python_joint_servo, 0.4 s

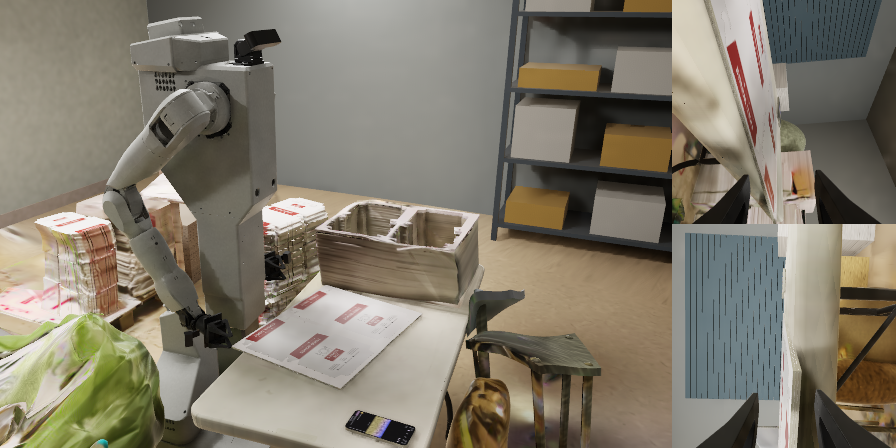R joints 49 5 -2 81 -106 14 59, 130 -274 10, 90 -43 -1, -3 -3 -100, 34. L joints -53 17 -13 -90 82 0 55, 119 146 57, 89 -46 0, -3 -8 100, 39. Camera 1015 -1711 997, -33 88 -34, 94 35 0
right.servo_j([0.848, 0.085, -0.026, 1.415, -1.847, 0.252, 1.037])
right.gripper.move(0.034)
left.servo_j([-0.919, 0.305, -0.222, -1.577, 1.431, -0.001, 0.955])
left.gripper.move(0.039)

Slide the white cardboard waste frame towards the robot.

right.servo_j([0.773, 0.033, 0.014, 1.384, -1.921, 0.296, 1.025])
left.gripper.move(0.040)
